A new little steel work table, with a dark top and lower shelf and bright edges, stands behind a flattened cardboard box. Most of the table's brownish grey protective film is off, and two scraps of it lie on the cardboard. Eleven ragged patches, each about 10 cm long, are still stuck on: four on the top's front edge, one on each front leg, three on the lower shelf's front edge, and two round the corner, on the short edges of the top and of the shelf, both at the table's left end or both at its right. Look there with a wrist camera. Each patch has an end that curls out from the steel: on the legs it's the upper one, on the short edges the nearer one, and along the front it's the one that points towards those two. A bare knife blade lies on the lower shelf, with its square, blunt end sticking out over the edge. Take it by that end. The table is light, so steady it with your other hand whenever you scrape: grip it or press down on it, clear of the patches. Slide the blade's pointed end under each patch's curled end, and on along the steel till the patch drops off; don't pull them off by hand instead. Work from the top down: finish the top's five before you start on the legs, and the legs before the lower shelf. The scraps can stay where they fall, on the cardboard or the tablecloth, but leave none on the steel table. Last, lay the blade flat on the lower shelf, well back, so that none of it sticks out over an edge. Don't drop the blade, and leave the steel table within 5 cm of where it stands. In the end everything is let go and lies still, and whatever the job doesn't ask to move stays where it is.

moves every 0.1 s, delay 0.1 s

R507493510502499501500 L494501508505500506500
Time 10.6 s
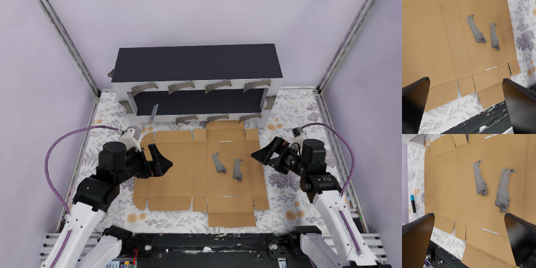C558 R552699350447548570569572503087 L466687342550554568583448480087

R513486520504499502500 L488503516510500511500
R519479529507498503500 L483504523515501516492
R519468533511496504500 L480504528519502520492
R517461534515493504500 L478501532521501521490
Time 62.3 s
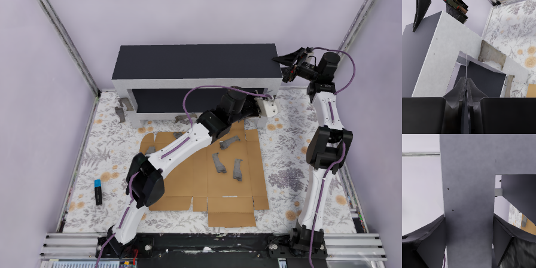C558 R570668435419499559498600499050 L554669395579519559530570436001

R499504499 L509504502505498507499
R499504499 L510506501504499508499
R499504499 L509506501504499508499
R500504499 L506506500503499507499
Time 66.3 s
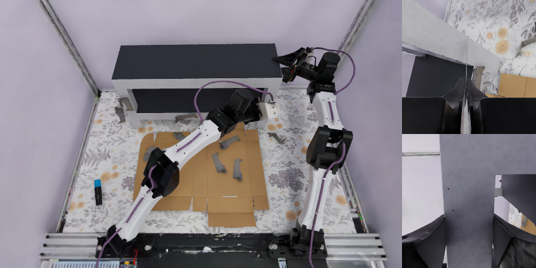C558 R570668435419499559498600499050 L559695400578540548523553419001

R500504499 L497504503476489482499
R500504499 L499505500485493489499
R500504499 L499506498494498496499
R499504499 L500504496505503504499
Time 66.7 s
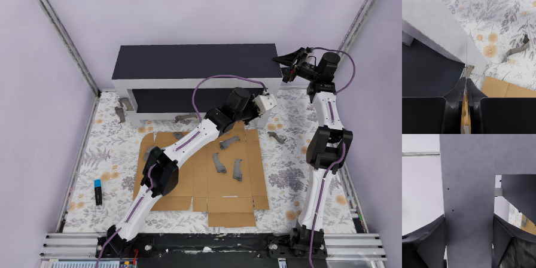C558 R570668435419499559498600499050 L558697400578540548536535413001

R499504499 L501500494512507509499
R499504499 L502493495513507507499
R500504499 L500486498511505504499
R500504499 L502483498508503501499
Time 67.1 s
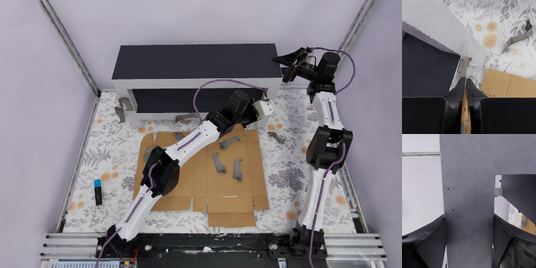C558 R570668435419499559498600499050 L557702400576544547530540414001

R500504499 L502478498506502499499
R499504499 L502477499506501498499
R499504499 L502477498505501497499
R499504499 L502478498505501497499
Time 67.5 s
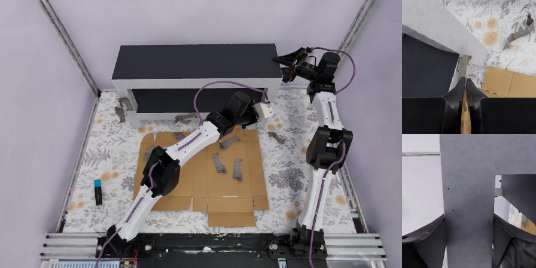C558 R570668435419499559498600499050 L557703400576545547528543414001

R500504499 L502479498504501497499
R500504499 L501484499503500498499
R500504499 L500492500
R499504499
